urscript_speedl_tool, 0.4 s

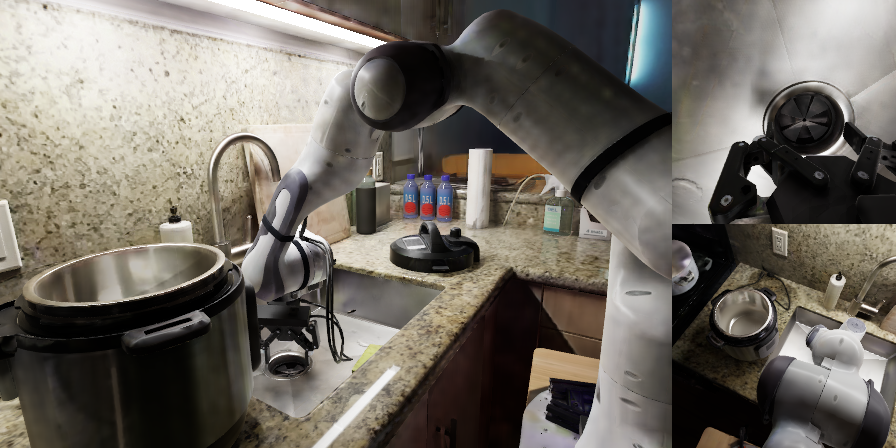R -126 514 801, 0 100 0, -99 0 12, 88. Camera 354, -1 23 97, 100 3 0

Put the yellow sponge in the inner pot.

speedl(in_tool([-0.001, -0.013, -0.121, 0.05, 0.00, 0.14]), a=5)
rq_move(0)
